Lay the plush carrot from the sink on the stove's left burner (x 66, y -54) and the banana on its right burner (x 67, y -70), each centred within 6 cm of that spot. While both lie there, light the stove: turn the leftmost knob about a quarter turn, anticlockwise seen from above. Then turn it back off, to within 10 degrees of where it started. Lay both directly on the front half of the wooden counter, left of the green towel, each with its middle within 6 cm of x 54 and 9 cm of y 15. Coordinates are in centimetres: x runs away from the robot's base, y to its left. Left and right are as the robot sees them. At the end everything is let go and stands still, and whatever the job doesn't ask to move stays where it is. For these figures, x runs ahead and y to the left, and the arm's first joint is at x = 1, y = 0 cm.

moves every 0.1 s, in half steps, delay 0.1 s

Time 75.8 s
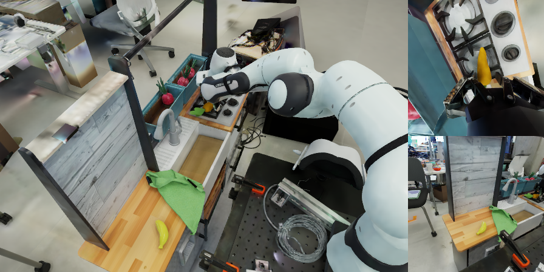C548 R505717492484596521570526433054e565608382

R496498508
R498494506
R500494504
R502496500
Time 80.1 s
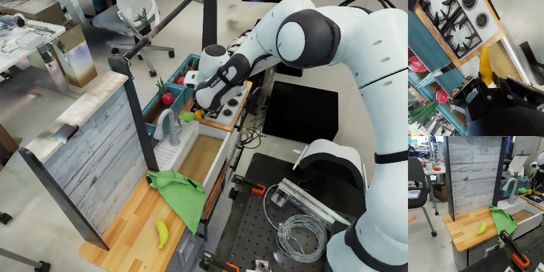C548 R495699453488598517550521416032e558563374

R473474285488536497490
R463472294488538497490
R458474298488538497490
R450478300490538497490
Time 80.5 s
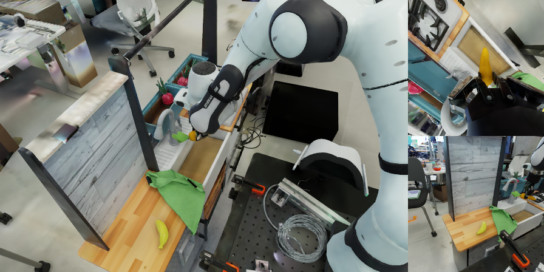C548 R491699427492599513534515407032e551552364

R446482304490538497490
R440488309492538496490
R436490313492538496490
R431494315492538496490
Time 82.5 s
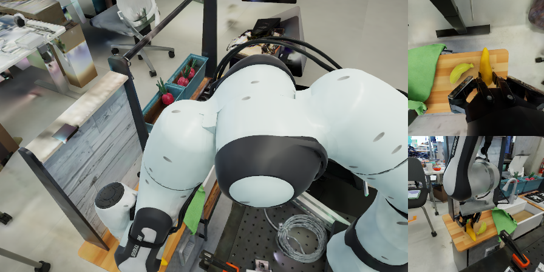C548 R453720324508600497455501411031e517563314

R477524485
R479516483
R481512483
R483512483
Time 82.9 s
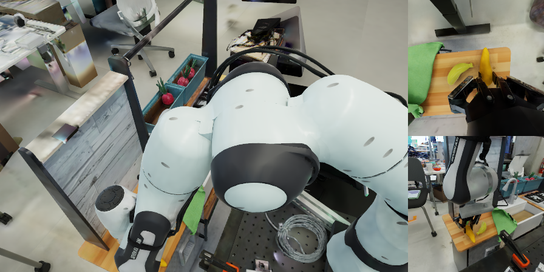C548 R452723325508600498455501411031e516566314

R485512483
R491510484
R495508488
R500502494
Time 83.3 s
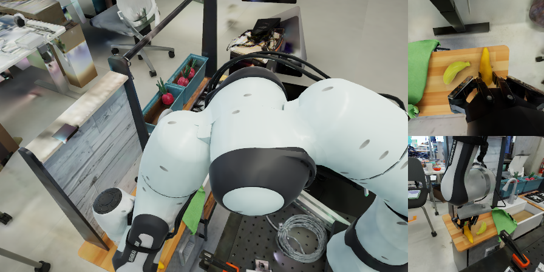C548 R450724323507600497456500410031e515568314

hold
R502496500
R502496500
R504496500
R504496500
R504496500
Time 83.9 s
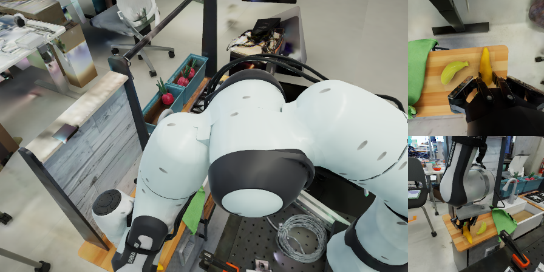C548 R450725322507600497456500410031e515568314

R504496500
R502496502
R502496502
R502496502
R502496502498500500527
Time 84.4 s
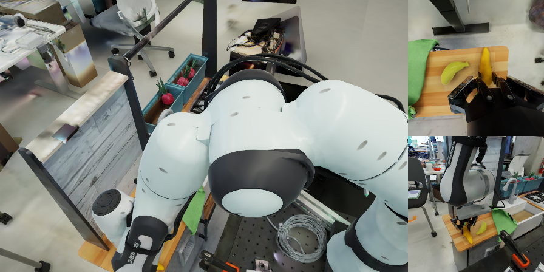C548 R450725323507600497456500410031e515568314

R500496500498500500527
R500496500500500500527
R500496500500500500519
R502498498500500500510
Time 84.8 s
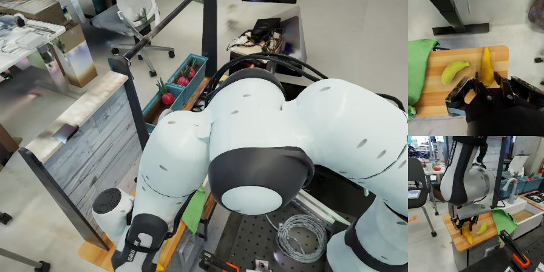C548 R450724323507600496456500410056e515568314

hold
hold
hold
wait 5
R502482500
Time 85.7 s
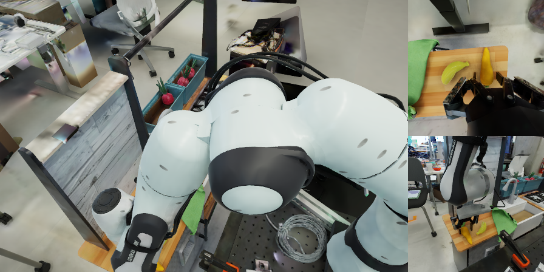C548 R450724323507600496456500410058e516567314

R502462498
R504434498
R508410496
R512390495
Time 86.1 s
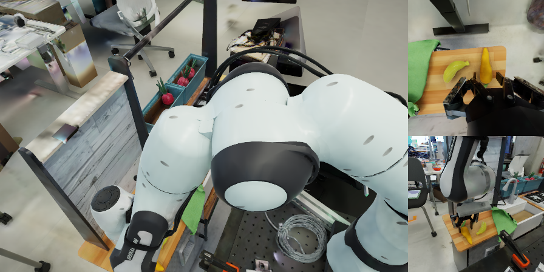C548 R450719322507600496456499410058e517563314

R516378495
R518384495
R520392497
R520414499
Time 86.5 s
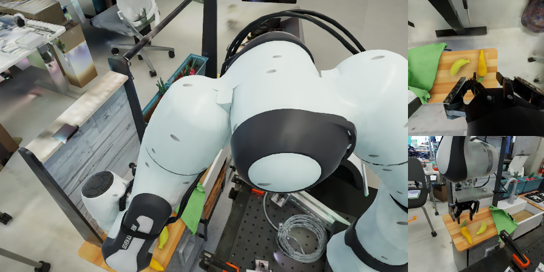C548 R450703321507600495457498410058e522552313

R518434503
R514460505
R510480507
R506494508
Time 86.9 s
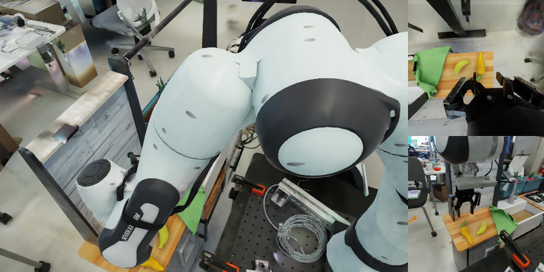C548 R452694320507600494457498410058e527545313

R502498508
R498500508
R496498504
R496498502
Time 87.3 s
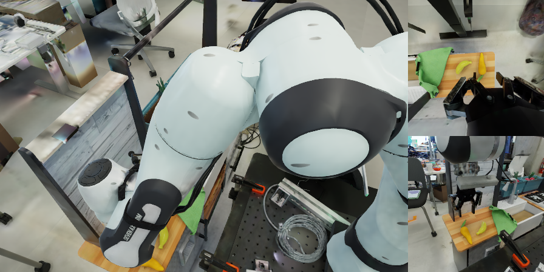C548 R453694321508600496457499410058e527544312

R496498500
R496498500
hold
hold
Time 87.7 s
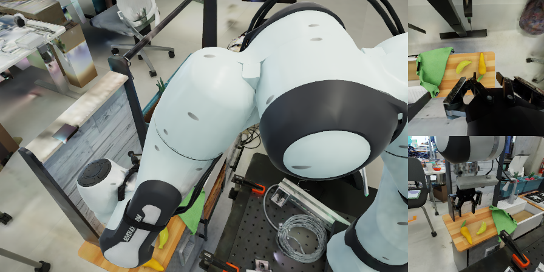C548 R453694321507600496456500410058e527544312

hold
hold
hold
hold
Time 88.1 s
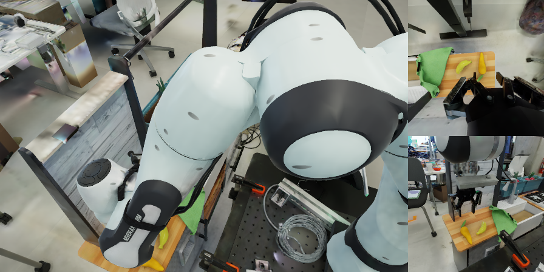C548 R453694321507600496456500410058e527544312

hold
hold
hold
hold
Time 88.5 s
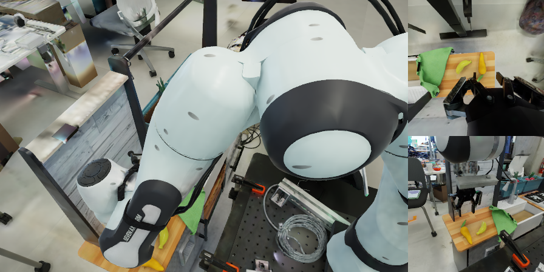C548 R453694321507600496456500410058e527544312

hold
hold
hold
hold
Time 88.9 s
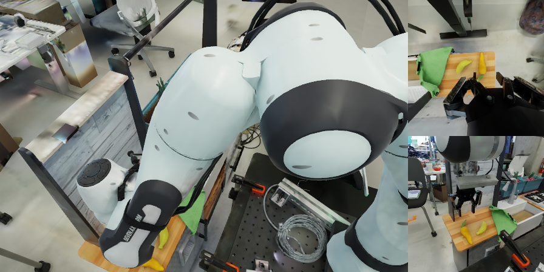C548 R453694321507600496456500410058e527544312

done
